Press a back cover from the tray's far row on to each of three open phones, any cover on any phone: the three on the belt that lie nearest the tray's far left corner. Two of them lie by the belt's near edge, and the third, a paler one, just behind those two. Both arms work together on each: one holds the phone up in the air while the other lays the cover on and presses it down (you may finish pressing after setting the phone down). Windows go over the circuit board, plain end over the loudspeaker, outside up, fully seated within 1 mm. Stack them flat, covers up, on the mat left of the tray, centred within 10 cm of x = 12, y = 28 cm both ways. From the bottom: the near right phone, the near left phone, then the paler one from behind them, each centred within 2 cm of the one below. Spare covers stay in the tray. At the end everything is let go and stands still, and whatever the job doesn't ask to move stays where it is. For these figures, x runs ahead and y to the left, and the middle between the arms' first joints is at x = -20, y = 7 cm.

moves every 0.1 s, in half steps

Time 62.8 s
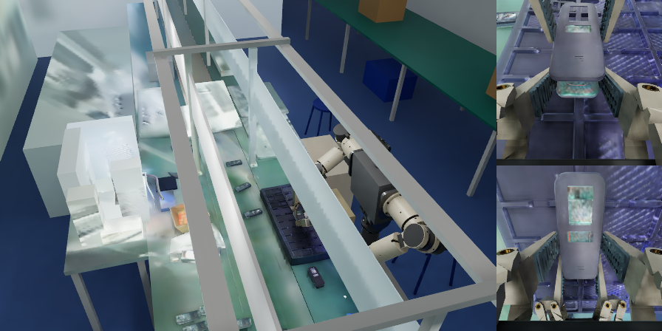C537 R573915687504600493597498525046e586875740 L576920678481570569597500526045e629879574

R502506490
R502508490
R501506494
hold
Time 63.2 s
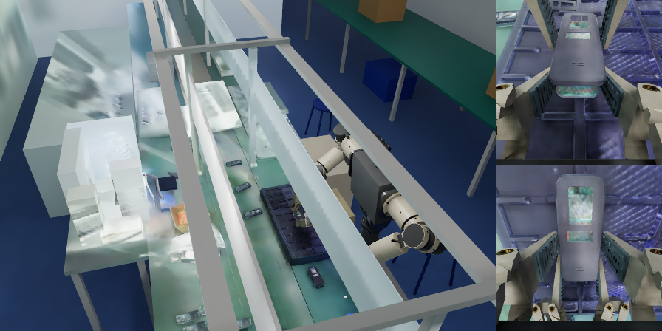C537 R574916686504600494597498525046e587875740 L575920678481570568597500526045e629879574

R500500498500500500514
R500500498500500500507
hold
hold
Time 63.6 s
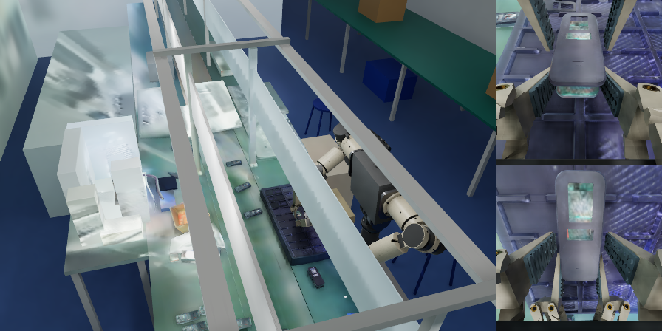C537 R574916685504600493597498525053e587874739 L575920678481570569597500526045e629879574

hold
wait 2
R500488500501500502500
R500476500505500503500
R502482492505500503487
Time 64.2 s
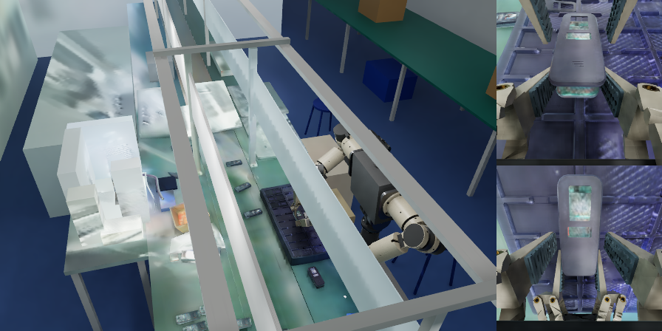C537 R574914685502600496597499525051e587873737 L575920678481570569597500526045e629879574

R503494486503500503487
R503498486504500501479
R503498486504500501487
R503498486502500500479
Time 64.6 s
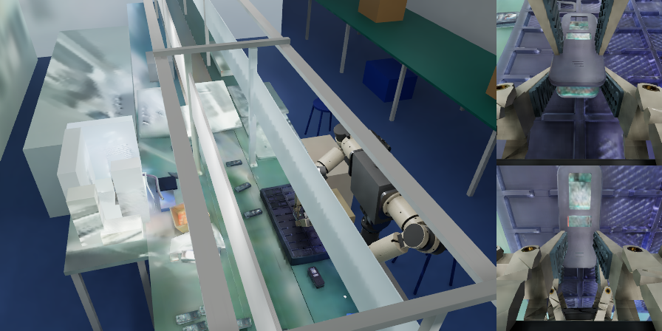C537 R575913682501600498597499525027e587870734 L575920678481570569597500526045e629879574

R503498486501500502486
R501504494501500502492
R500508498
R500510500
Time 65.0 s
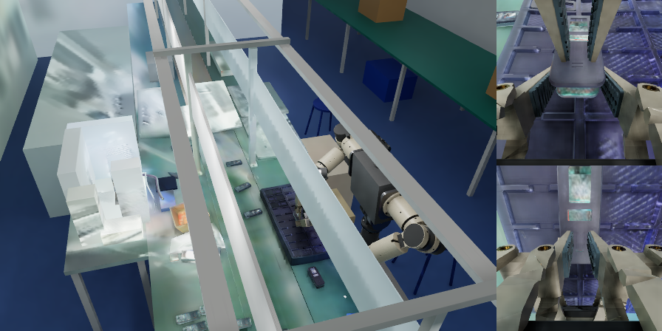C537 R575914681500600499597500526016e588870733 L576921678481571568597500526045e629879574

R500510500
R500510500
R500510502
R500510502
